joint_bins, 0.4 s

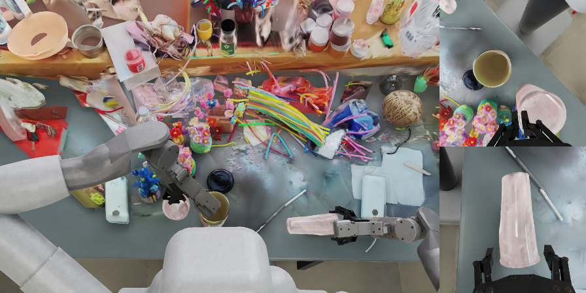R joints -55 72 20 -103 4 -20 46, 248 -333 86, 19 55 -81, 96 5 26, 72. L joints -125 44 112 -120 -41 27 -75, 270 95 331, -14 -15 -98, -77 64 1, 5. Camera 21 5 1315, 36 0 -93, 1 -100 0

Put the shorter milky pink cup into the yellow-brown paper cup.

128 128 128 128 128 128 128 255 135 104 123 148 102 162 145 6
